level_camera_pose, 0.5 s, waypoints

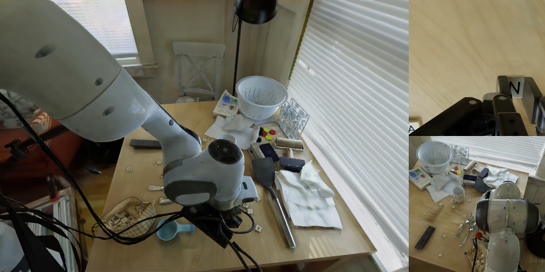R 37 635 278, 1 100 2, -80 -1 60, 17. Camera 697, -1 68 73, 100 2 0
R509659319501600502420499560017

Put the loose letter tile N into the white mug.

R515640366500600500421500561000
